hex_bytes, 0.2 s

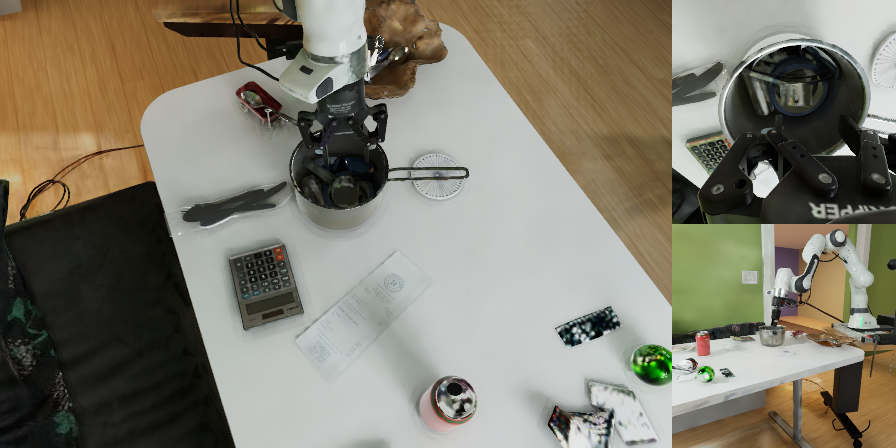R 24 698 491, 10 97 -21, 99 -9 4, 65. Camera 823, 1 89 46, 100 -1 0

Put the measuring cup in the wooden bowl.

7FB7F5844800800800461
